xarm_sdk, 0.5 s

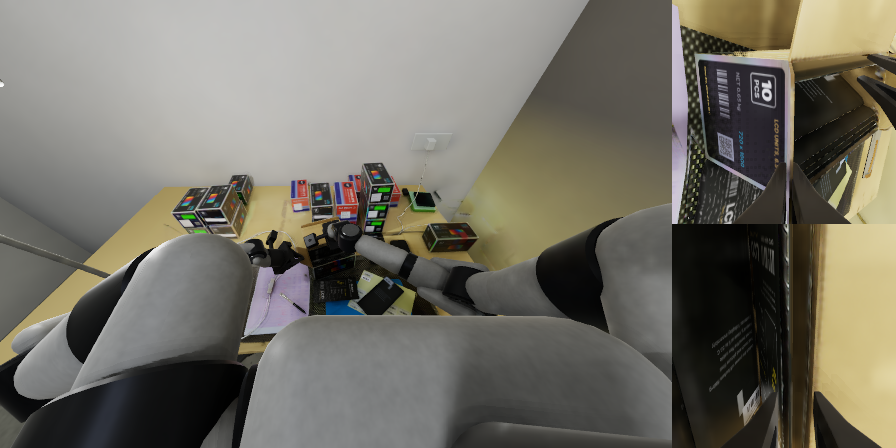R 530 74 114, 33 13 -93, 87 34 36, 17. L 447 185 125, 42 -65 -64, 23 -60 76, 2. Base. Camera 64 58 702, 69 0 -72, 0 -100 0
right.set_servo_cartesian([529.9, 74.2, 113.9, 159.1, -0.2, 111.4])
right.set_gripper_position(163)
left.set_servo_cartesian([447.4, 184.8, 125.1, 129.7, -6.2, 28.1])
left.set_gripper_position(19)
base.move(0.0, 0.0, 0.0)

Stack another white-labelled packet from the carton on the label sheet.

right.set_servo_cartesian([525.8, 75.1, 109.1, 159.4, -0.1, 111.7])
right.set_gripper_position(157)
left.set_servo_cartesian([447.4, 185.0, 125.1, 129.8, -6.2, 28.1])
left.set_gripper_position(8)
